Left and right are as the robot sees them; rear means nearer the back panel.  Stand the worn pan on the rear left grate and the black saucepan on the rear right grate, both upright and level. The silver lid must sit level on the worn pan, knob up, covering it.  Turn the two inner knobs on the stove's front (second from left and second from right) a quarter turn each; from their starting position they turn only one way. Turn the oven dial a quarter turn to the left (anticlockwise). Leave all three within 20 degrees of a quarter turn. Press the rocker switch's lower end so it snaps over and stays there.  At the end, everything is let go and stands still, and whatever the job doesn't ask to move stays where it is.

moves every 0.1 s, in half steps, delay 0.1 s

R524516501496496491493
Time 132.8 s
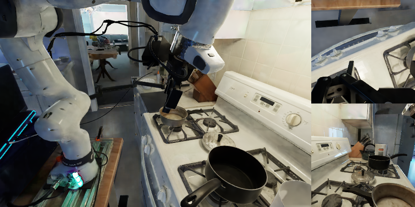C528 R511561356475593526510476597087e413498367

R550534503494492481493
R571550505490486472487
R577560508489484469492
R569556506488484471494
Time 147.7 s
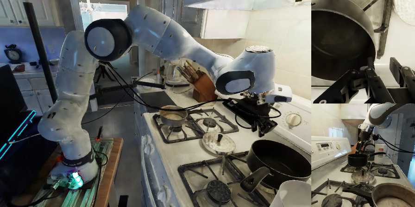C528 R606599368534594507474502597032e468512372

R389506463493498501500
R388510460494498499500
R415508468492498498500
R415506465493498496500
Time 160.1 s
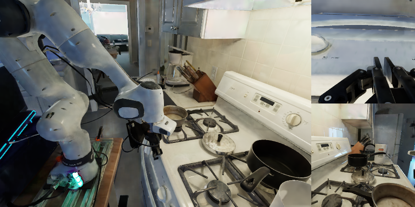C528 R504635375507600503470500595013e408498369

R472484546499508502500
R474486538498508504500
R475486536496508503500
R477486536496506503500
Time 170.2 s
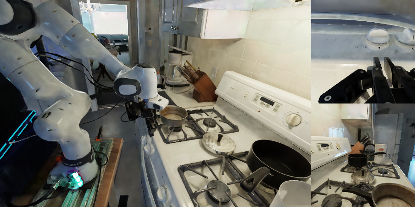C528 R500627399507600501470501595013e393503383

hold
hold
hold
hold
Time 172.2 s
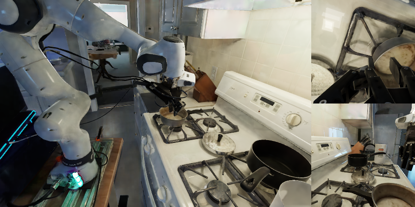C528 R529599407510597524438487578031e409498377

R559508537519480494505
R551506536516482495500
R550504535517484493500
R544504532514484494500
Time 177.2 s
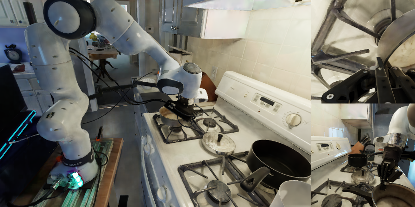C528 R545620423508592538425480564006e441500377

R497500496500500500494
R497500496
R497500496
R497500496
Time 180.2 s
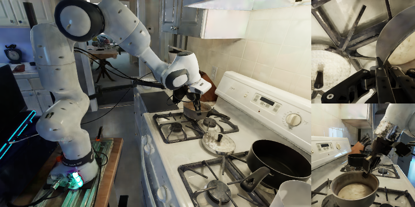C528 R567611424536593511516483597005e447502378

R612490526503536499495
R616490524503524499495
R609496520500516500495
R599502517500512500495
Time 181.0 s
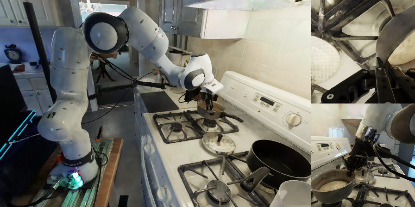C528 R584615427537593508528481594005e462509380

R528514507499508497495
R528510507500508496495
R529508508500508496495
R528508507499506493495
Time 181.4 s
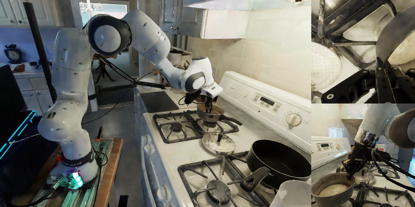C528 R584618427535593507529482594005e464510380

R528504507499506493495
R523506507500506496495
R520508506500508496495
R518512505499508497495
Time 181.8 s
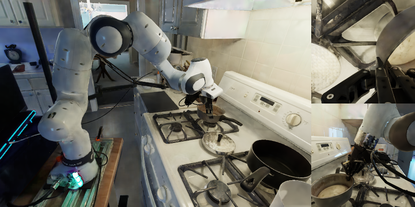C528 R585619428537593508528481594005e464510380

R515516506499508497495
R513516505499506497495
R514516503499506497495
R512514502499506497495
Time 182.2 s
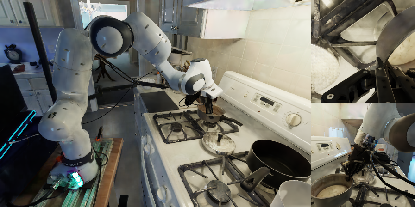C528 R585619428537592508529480594005e465511380

R512514502498506499495
R511514501498506499495
R511512501498506499495
R511512501498506499495
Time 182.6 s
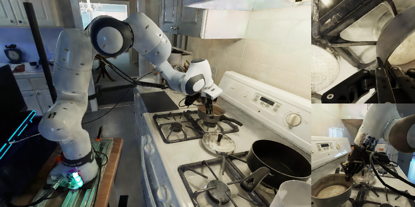C528 R585620428538592508529480594005e465511380

R509512500
R509510500
R507506499
R505506498
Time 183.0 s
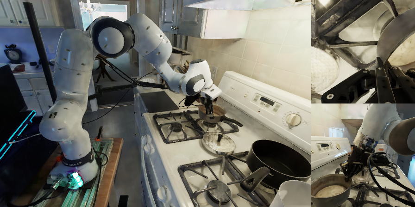C528 R586621428539592507531480593005e466511381

R503504499
R500504500
R498504499
R498504499
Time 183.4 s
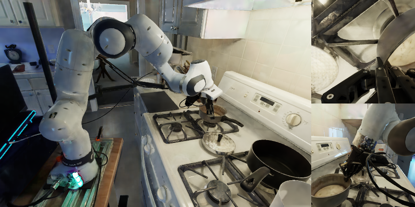C528 R587621428539592507531480593005e466512381

R496504498
R496504498499500502527
R496504498499500502527
R496504498499500502524
R499494502499500502515
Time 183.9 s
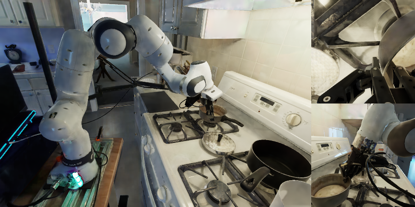C528 R586623428538592506531481593026e467512381

R501484503500500500505
R501482503
R498486504
R495492502
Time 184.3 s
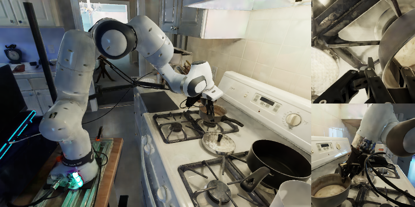C528 R588622428538592506531481593032e467512381

R493494501
R491496500
R494498499
R494498499
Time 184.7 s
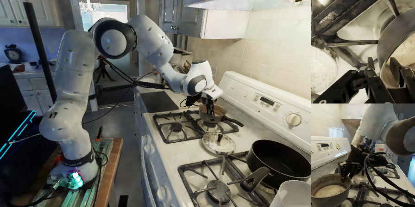C528 R587621428538592506531481593032e467512381

R484476496
R473452495
R462426491
R453410487500498500500
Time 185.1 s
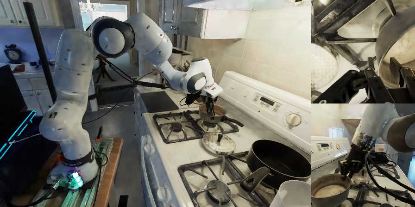C528 R586616429538592506532481593032e463510381

R450420461496484500500
R451436439493472501500
R458464415490462502507
R465486406487456503507
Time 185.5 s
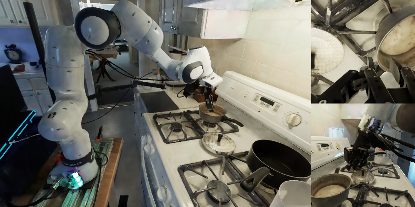C528 R580604421537593506521485597037e453504378

R471498404486452502508
R473502408487450500500
R476500416487452500506
R477498427488458498500
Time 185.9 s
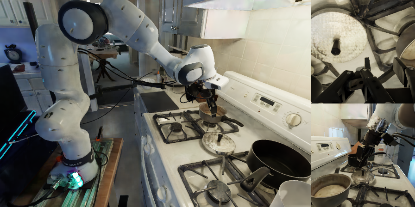C528 R578604408535593508501492600042e449502376

R479496440489464499500
R484496460494474499500
R487496469496478498500
R491498470496480498500
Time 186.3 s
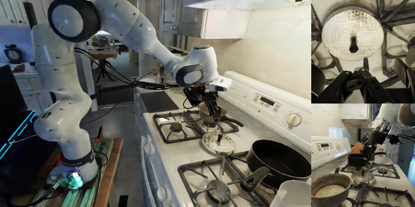C528 R575603401534594508487496599046e446501374

R493498470496482498500
R493498470496484498500
R495498470498486499500
R496498473498486499500
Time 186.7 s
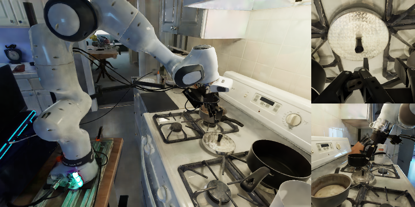C528 R574603397533594508480499598046e444501374

R496498473498486499500
R497498476499488497500
R497498480499490497500
R498498486499494497500
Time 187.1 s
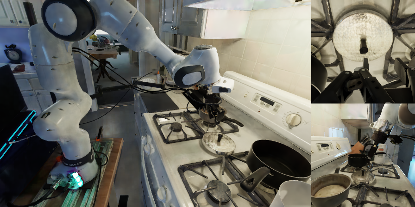C528 R574603395532594508475500597046e444501374

R498498490
R499498493
R499500493
R499500493
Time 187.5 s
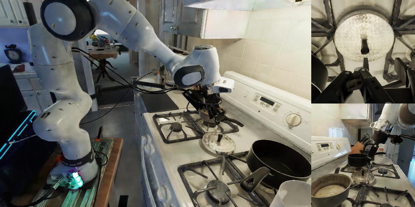C528 R574603394532594508474500597046e444500374

R501500494
R503498495
R504498497
hold
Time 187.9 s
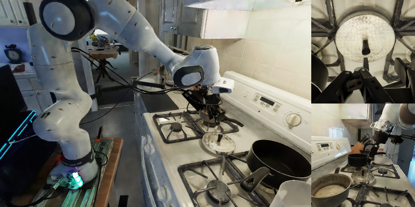C528 R573603393532594509473500596046e443500374

hold
hold
hold
hold
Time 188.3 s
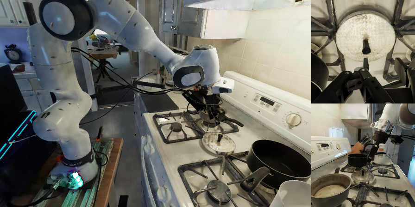C528 R574603393533594509473500596046e443500374

hold
R514524494
R526546489
R540570483
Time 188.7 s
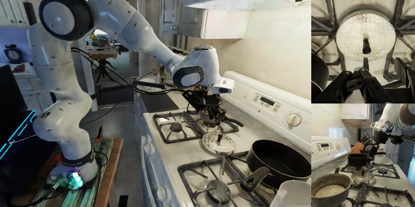C528 R575605393534594509474500596046e446501373

R551584479
R548574484
R549566492
R548556498
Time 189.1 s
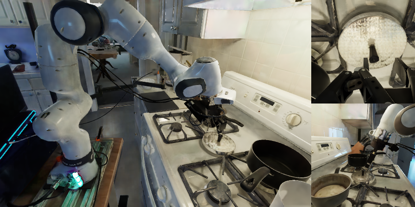C528 R578615390533594510474499597046e451503372

R543544500
R540542500
R536538500
R533534501
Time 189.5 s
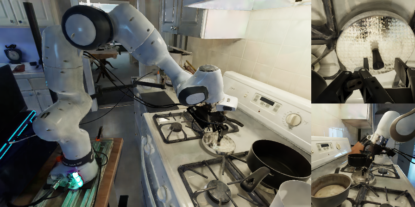C528 R580620390533594510474499597046e457506371

R532530503
R530524502
R528522503
R528522503
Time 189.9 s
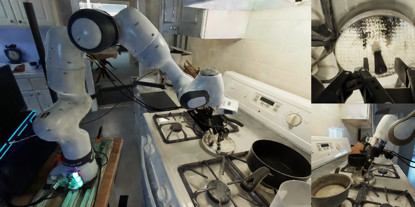C528 R582624391533594510473499596046e460507371

R528524503
R528524503
R525518504
R523514503
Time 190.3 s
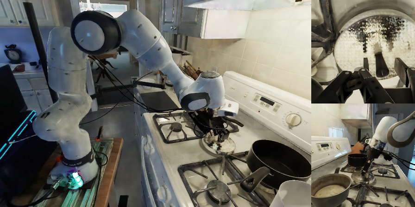C528 R583626391533594510473499596046e461508371

R521510502
R521508504
R521508504
R516508504
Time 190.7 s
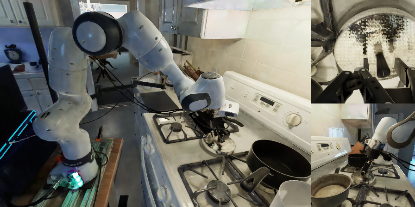C528 R584626391534594510472500596046e463509371

R512508504
R506504501
hold
hold
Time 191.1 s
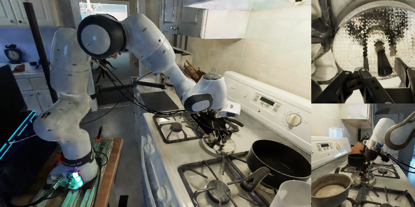C528 R586627391534594509473500596046e464510371

R495498497
R494498499
R494498499
R494498499
R494498499
R494498499
R496496500
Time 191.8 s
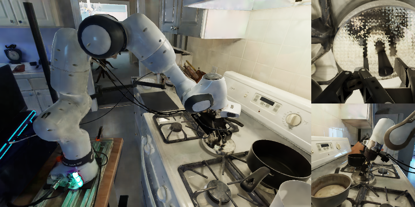C528 R586627391533594509473500596046e465510371

R496496500
R496496500
R496496500
R496498498
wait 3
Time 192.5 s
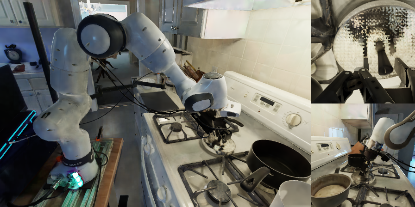C528 R586627391533594509473500596046e464510371

hold
R496502500500500500460
R497502501500500500460
R498500499500500500460
R500498500500500500468
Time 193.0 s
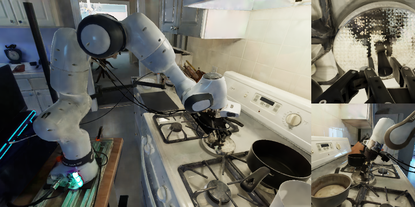C528 R585627391533594509473500596022e464510371

R500498500500500500478
R500498500500500500479
R500498500500500500479
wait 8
R500470500
R500442500
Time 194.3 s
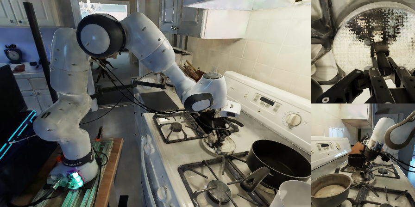C528 R585627391533594509473500596021e463509371

R502406501
R504382502
R506370505
R507368508
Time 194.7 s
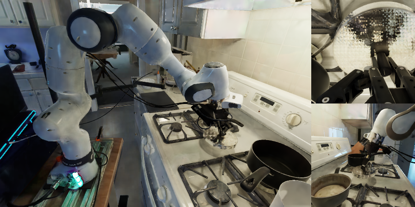C528 R585612390533594507473502596021e457506372

R510390537
R516412565507500499490
R521452590507500499490
R526482603506500501490
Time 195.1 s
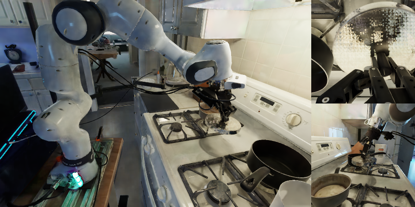C528 R584596396534594507473502596021e451503373

R527502592
R532510591
R538512592
R541512582
